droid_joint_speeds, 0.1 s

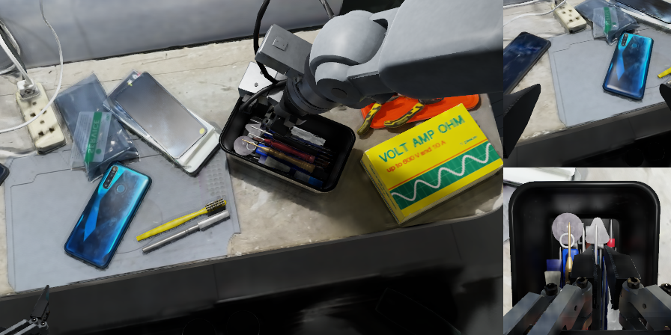R joints -134 -71 66 92 110 -22 -1, 504 -32 56, 19 28 -94, 84 -55 0, 11. L joints 120 -69 -71 -137 -27 29 28, 298 340 148, 79 -20 -58, -25 -97 -1, 98. Camera 117 55 956, 33 -6 -94, -17 -99 0

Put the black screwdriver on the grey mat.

[-0.25, -0.12, -0.01, -0.19, -0.02, 0.10, 0.04, 0.90, 0.00, 0.00, 0.00, 0.00, 0.00, 0.00, 0.00, 0.00]
